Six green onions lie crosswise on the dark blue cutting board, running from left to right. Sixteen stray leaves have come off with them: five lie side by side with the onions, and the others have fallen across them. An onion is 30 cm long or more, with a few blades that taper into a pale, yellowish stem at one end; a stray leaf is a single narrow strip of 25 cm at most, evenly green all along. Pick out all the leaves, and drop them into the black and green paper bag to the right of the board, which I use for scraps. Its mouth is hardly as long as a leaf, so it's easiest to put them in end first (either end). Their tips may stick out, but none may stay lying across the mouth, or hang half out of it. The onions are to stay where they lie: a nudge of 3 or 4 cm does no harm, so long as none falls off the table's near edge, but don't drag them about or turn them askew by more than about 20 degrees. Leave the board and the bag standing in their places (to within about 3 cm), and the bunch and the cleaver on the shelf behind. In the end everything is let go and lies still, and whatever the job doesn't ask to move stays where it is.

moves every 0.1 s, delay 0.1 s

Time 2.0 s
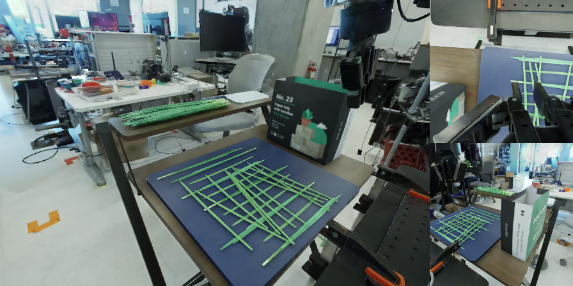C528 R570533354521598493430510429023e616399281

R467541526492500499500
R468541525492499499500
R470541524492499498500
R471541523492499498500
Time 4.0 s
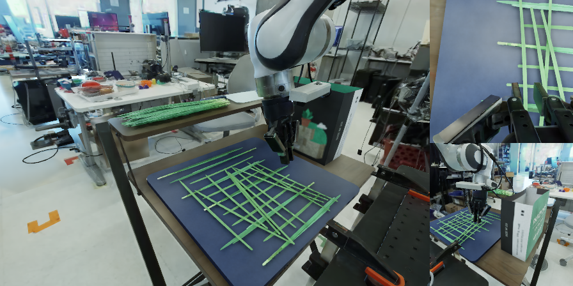C528 R551577370527593476431502428023e589434317

R495503502
R495501502
R495499502
R495499501
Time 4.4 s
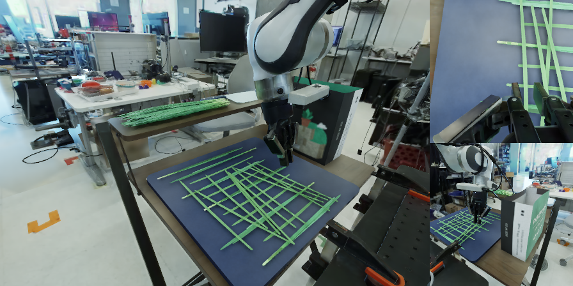C528 R551578370528593476431502428023e589435318

R496499501
R497499500
R498500500
hold
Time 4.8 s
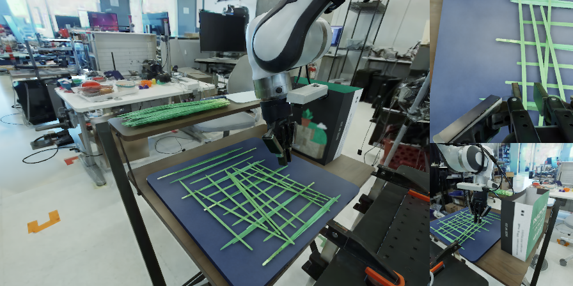C528 R550577370527593475431501428023e588435318

hold
hold
hold
hold
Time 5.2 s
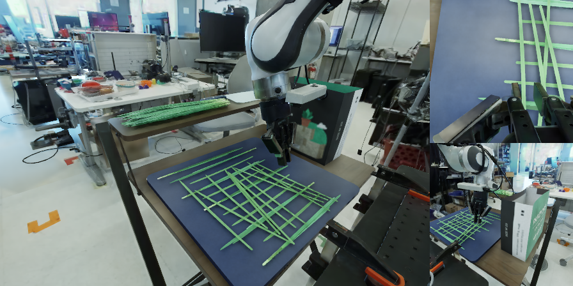C528 R549578370527593474431500428023e588436318

hold
R499507497
R498515495
R498515496
R498518498
R497519501
R497518503
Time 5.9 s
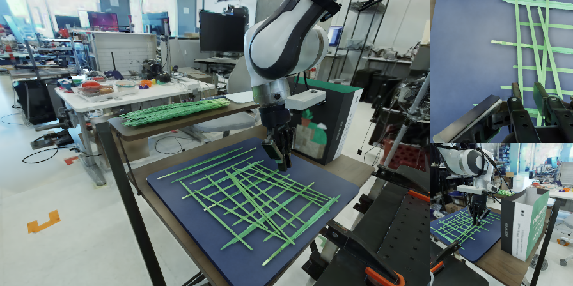C528 R550582368528592472431499427023e587438319

R496517504502500502500
R496516505503500502500
R496513505503500502500
R496512505503500502500
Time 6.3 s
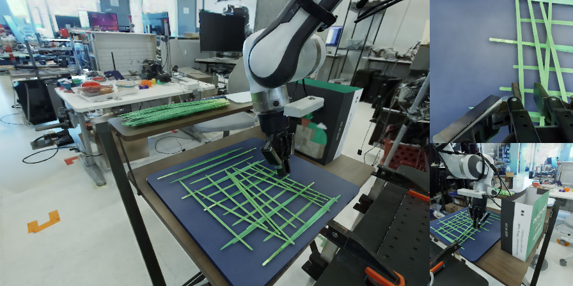C528 R550586368528592472431499427023e586441320

R497512505503500502500
R497511505
R497511505
R497509505
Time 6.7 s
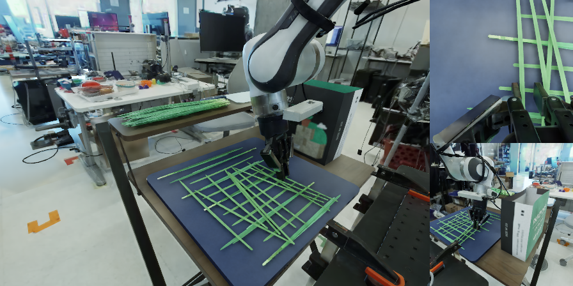C528 R550587368528592472431499427023e586442321

R497509505
R497508504
R497508504
R497507504
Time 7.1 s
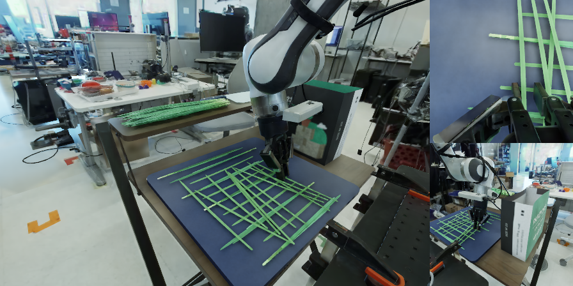C528 R550588368528592472431499428023e586442321

R497507504
R497506503
R498506502
R499505502
R499505501
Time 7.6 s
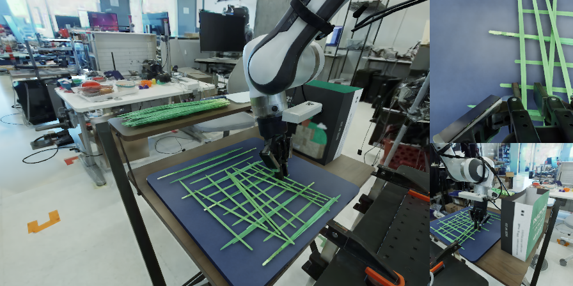C528 R549588369527593473431499428023e586442321

R499505501
R500505501
R500505501
R500505501
R500505501
R500505501
R500505501
R500505501
R500503501501500500477
R500500501501500500477
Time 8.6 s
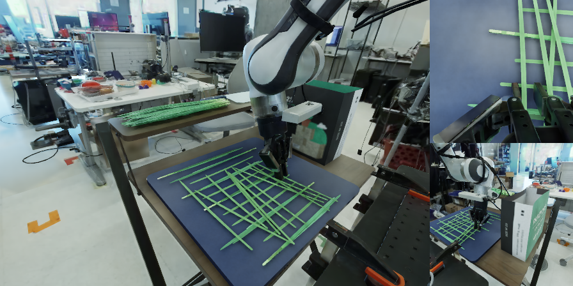C528 R549588369527593473431499428021e586442321

R500501500501500500480
R502501498500500499491
R503496498500500499495
R503491498500500499495
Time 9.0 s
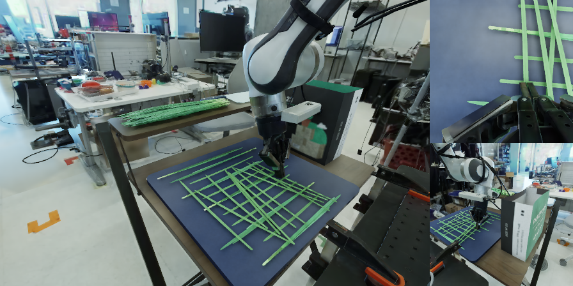C528 R548588370526593474431499427005e586442321

R503477499501500499495
R503464499
R505441501503501501495
R508422501506502502495
R513409501507503503495
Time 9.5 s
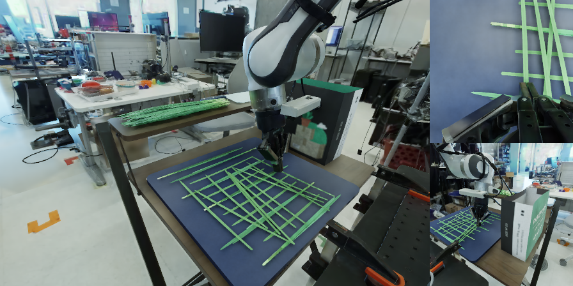C528 R546581373523595478431500427005e588437318

R516426496505503502495
R520426495506504502495
R522428496507504503495
R523423500509505504495
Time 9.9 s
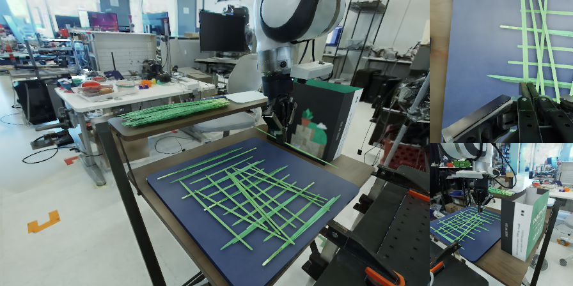C528 R547563376519597483430501428005e594425312

R525418506511505505495
R526415509512506505495
R529416512512506506495
R530419513512506506495
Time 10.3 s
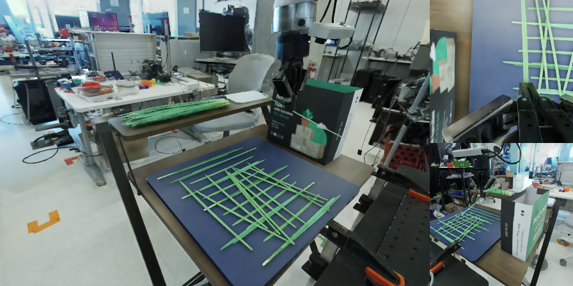C528 R550542382512599493428504431005e602414304

R532424517512505506495
R532427520513505507495
R533433523512504507495
R534438525512503506495
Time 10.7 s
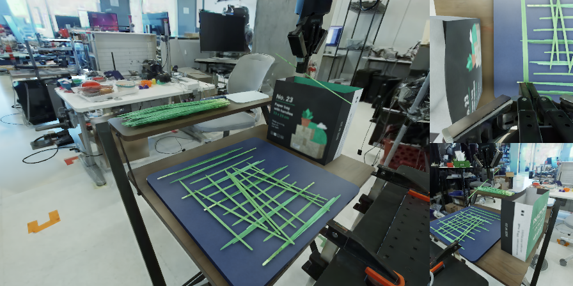C528 R555520392504600506423507436005e610405295

R534446526511503506495
R533452527510502505495
R531462527509502505495
R529469528507502505495
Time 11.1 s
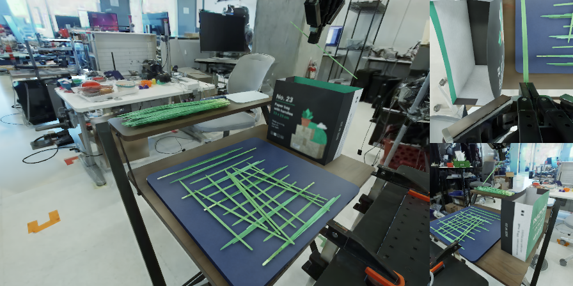C528 R563504403498598519420510440005e616402290

R521479518504501503495
R520486520504501503495
R519491524505501504495
R520501528505501504495
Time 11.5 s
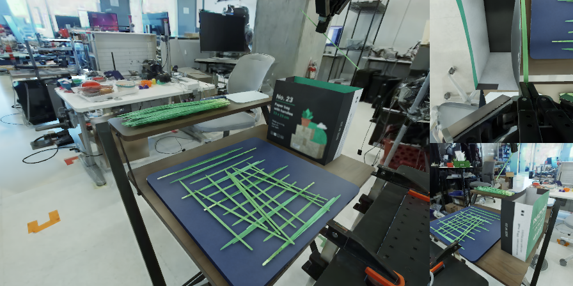C528 R570499412495596526419511443005e618402290

R523512531505501504495
R520525528505501504495
R516534524505501504495
R511540516505501503495
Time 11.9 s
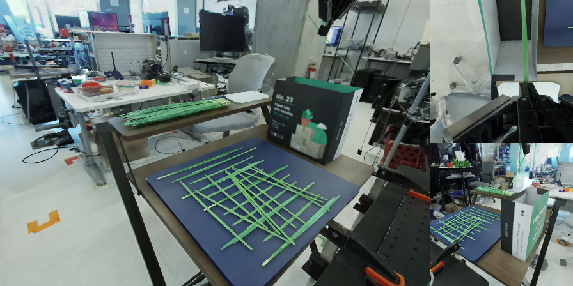C528 R575502421491594533417512445005e618403294

R508540509504501503495
R506530502503500502495
R505524499502500502495
R505517497502500502495
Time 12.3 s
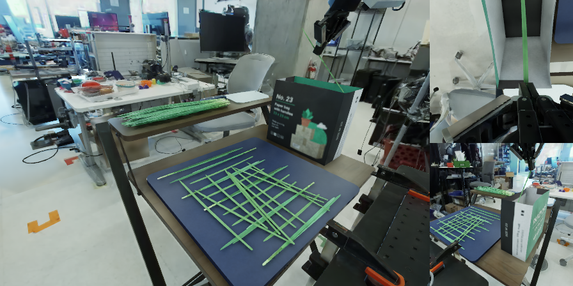C528 R577515426489592538416512447005e616407300

R504514496
R504511496501500501495
R503510495
R503508495501500501495
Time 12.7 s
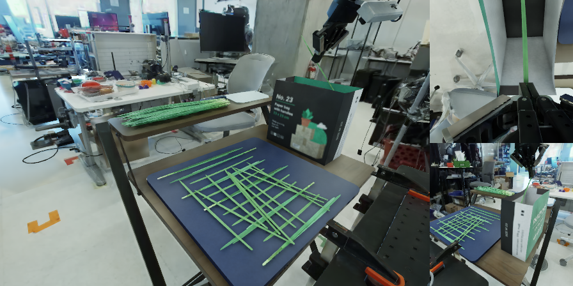C528 R578519427488591540416512448005e615408302

R502508495
R503508494
R502505494
R502504494500499501495
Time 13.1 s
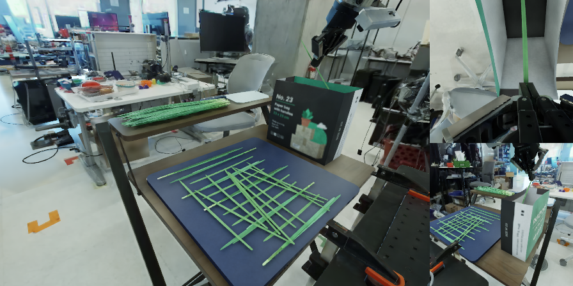C528 R578523427488590541415512448005e615409304

R502504495
R502502494
R502501494
R502499494
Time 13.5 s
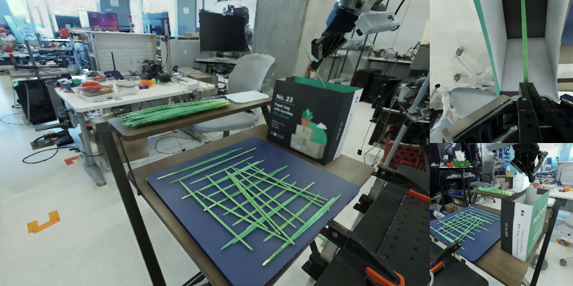C528 R578524427488590542415512448005e614409304

R501498494
R501498494
R501498494
R501497494
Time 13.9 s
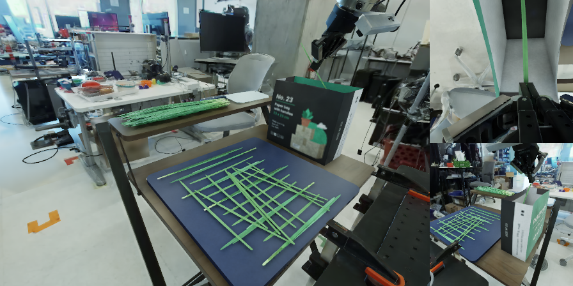C528 R578524427487590541416512448005e614409304

R501497495
R501496496
R501496497
R501497498
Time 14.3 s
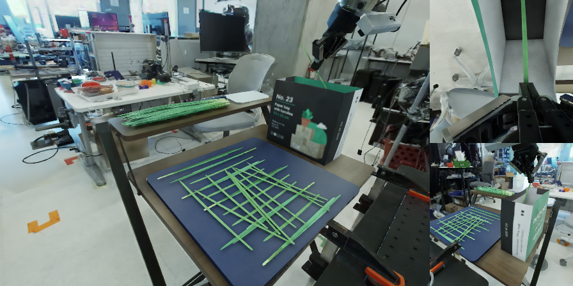C528 R578524426487590541416512447005e615409304

hold
hold
hold
hold
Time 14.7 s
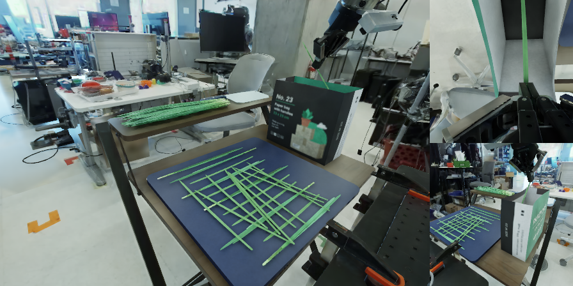C528 R578523425487590541416512447005e615408303

hold
R500500501500501500514
R500499501500501500514
R496500495499500500513
R492501489498499499500
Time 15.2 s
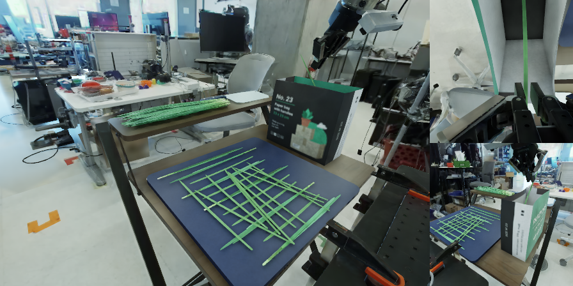C528 R578523425487590541416512447017e615408303

R486504479496498497500
R481506470494498496500
R478509463492497494500
R478511460491497492500
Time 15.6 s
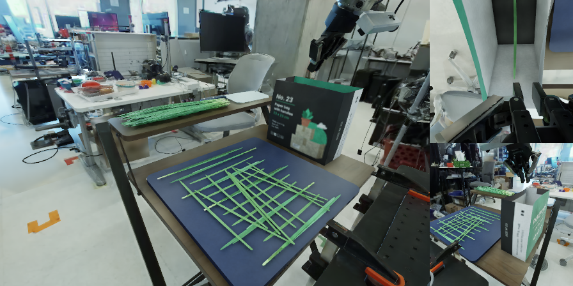C528 R573525419487592536418510444019e614408301

R480514459490497491500
R482516460490497491500
R483518462490497490500
R484520463490496490500
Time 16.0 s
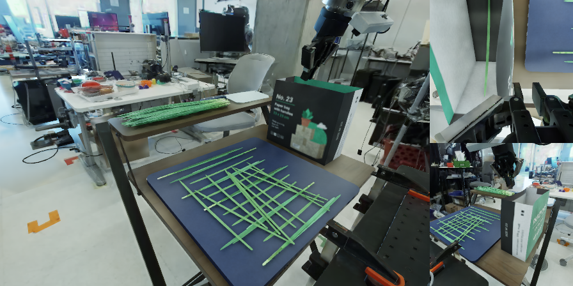C528 R565531406491596525422509438019e611407299

R484522465490496489500
R483523466490496489500
R482526468490496489500
R481529471490496488500
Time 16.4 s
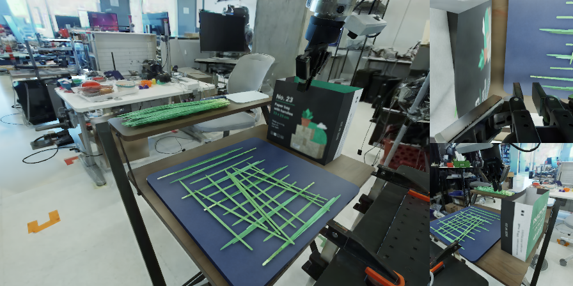C528 R560536395497599515427508433019e609407298

R480531474490496488500
R479532477490496488500
R479532478490496488500
R479533480490496488500
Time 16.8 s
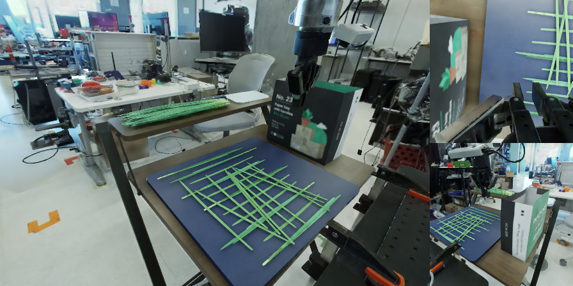C528 R553544382506600502433505426019e604410300

R480534481491496488500
R480535481491496488500
R480537482492496488500
R480538482492496488500
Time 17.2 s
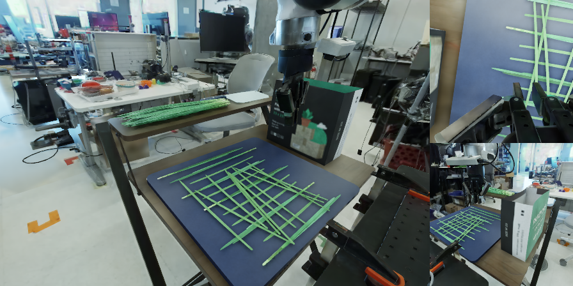C528 R548552373513599492437502422019e598415303

R481540484493496488500
R481541485493496488500
R483543487494497488500
R484545489494497489500
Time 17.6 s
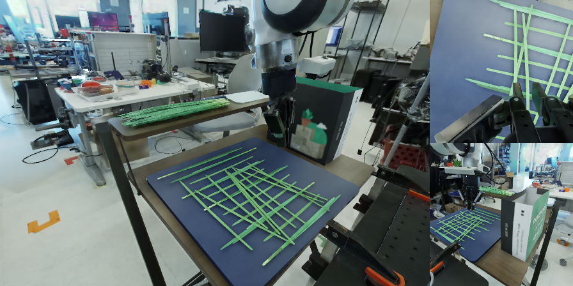C528 R542562364521596483442498418019e591422307

R487546494497498491500
R491544499499499492500
R495535504501501493500
R498530508502501494500
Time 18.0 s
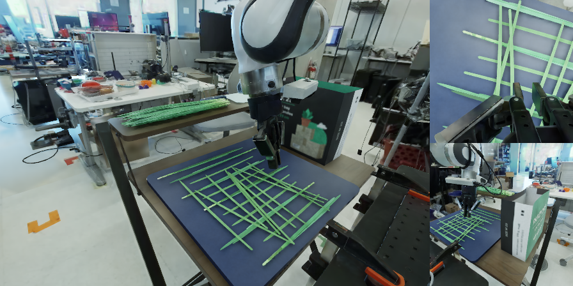C528 R539575358527593477445495416019e585431311

R499525511503501495500
R499523512504501496500
R499519512504501496500
R499518512505501496500
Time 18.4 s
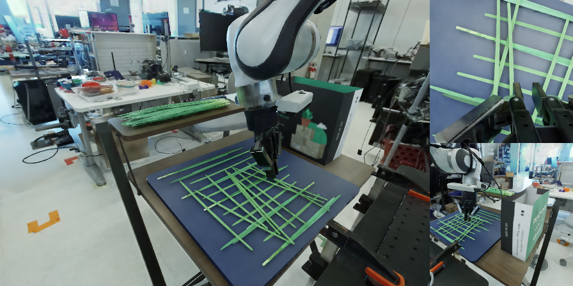C528 R539580358528593475445494417019e583435313

R499518512505501496500
R499518512505501497500
R499517512505501497500
R499517512505501497500
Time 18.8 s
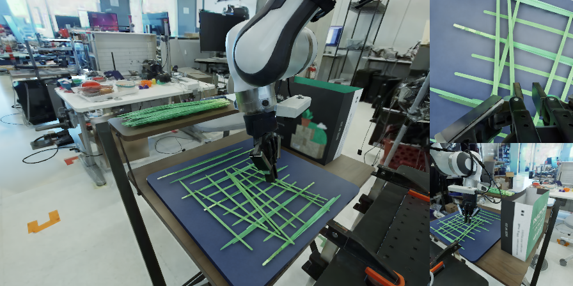C528 R538582357528593475445494417019e582437314

R499517512505501497500
R499516513506501497500
R499515513506501497500
R500513512506501497500
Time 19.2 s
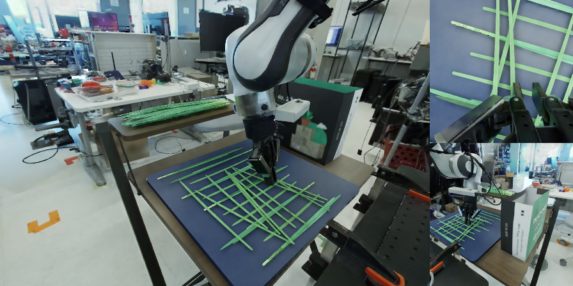C528 R538584357528593475445494417019e581439315

R500511512505501497500
R500509512505501497500
R500509512505501497500
R500509512505501497500
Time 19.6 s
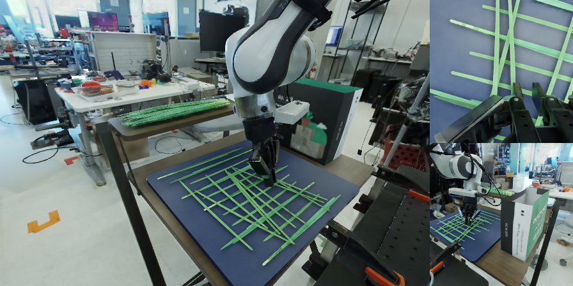C528 R538585358528593476445495417019e581439315

R500508510505501497500
R500507508503500498500
R500505507503500498500
R500505507
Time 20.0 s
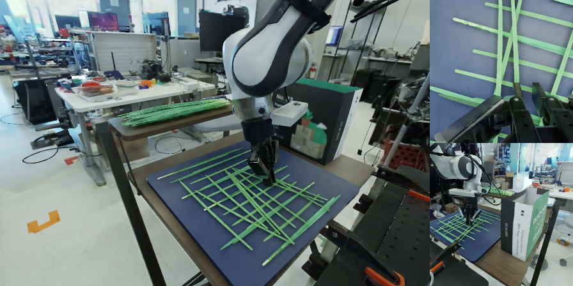C528 R538586359530593477444498417019e581440315

R500505507
R500505507
R500505507
R500505507
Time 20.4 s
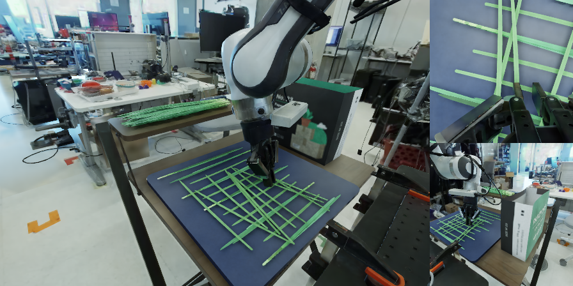C528 R538586359530593478444499417019e580440315

R500505507
R500505507
R500505507
R500505507
R500497504
R500489501500500500500
R502491503
R503493505501499500500
R505495506
R505496504
R504496501
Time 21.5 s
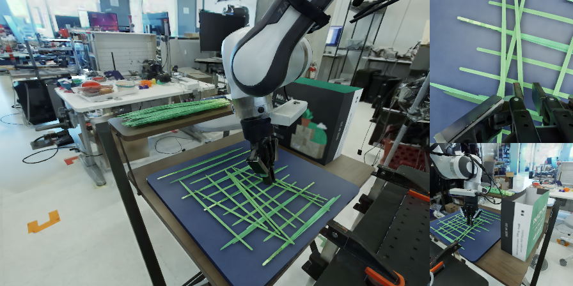C528 R539586361530593479444500417019e580440315

R503496500
R502496499
R502496499
R502496499
R502496499
R502496499
R502496499
R502496499
R502497499
R502497498
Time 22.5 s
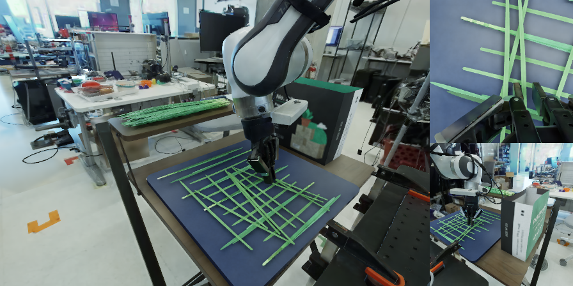C528 R539585361530593480444500417019e580440315

R502498497
R502499497
R502499497
R501500498
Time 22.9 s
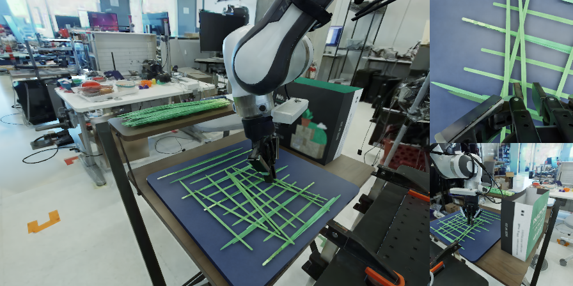C528 R539585361531593480444500417019e581439315

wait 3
R499502500
R499504500
R499506500
R499508500
R498508501
R498509501
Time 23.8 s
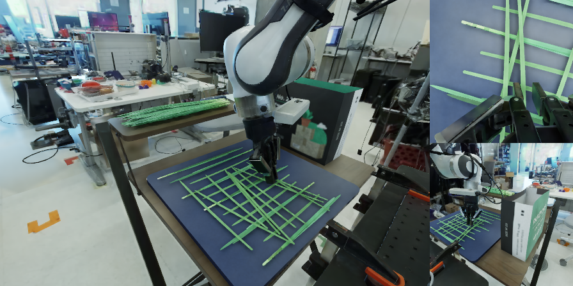C528 R540585360531593479444500417019e581439314

R498509501
R498510501
R498509502
R497509502
R497509502
R497509502
R497508502
R497506503
R497503503
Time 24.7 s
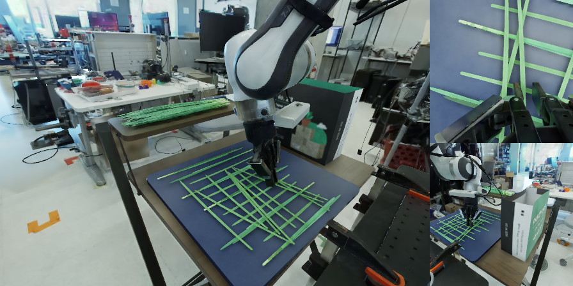C528 R540587360531593479445500417019e580440315

R497501503
R498499502
R498499502
hold
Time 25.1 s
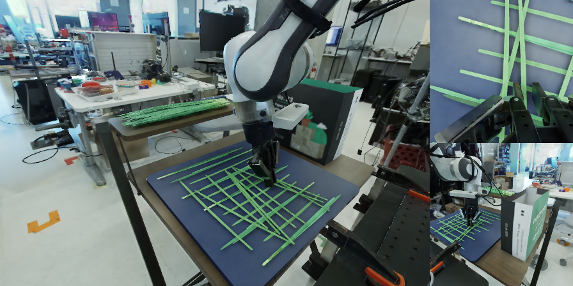C528 R539587360530593480445500417019e580441315

hold
R502500498
R502499498
R502498498
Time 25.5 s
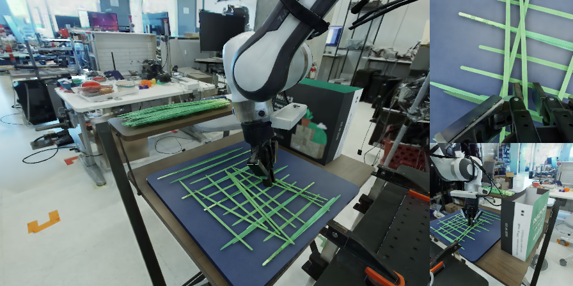C528 R539588361530593480445500417019e580441315

R502498498
R502498498
R502498498
R502498498500500499481
R502498498500500499481
R501498499500500500484
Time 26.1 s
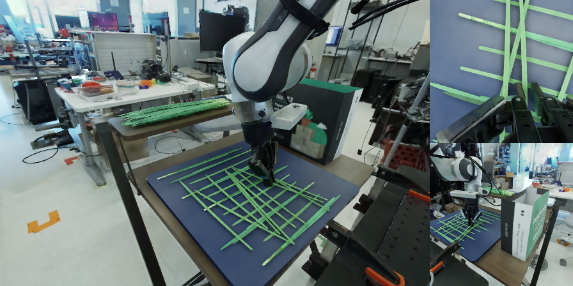C528 R539588361530593479445500417011e580441315

R501498499500500500494
R501494499500500500495
R501489500500500500495
R501475501
